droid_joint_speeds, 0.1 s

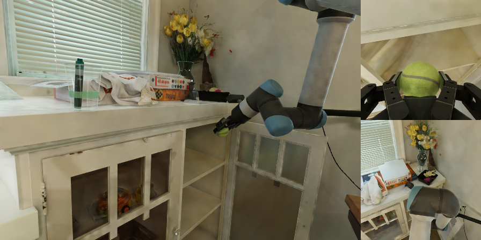R joints -231 -27 110 -217 -73 -17, 577 -387 275, 65 -33 -69, -46 -89 -1, 58. Camera 389 492 466, 40 -90 -17, -91 -42 6

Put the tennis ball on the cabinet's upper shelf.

[0.08, 0.69, -0.65, -0.17, 0.07, 0.00, 0.79]
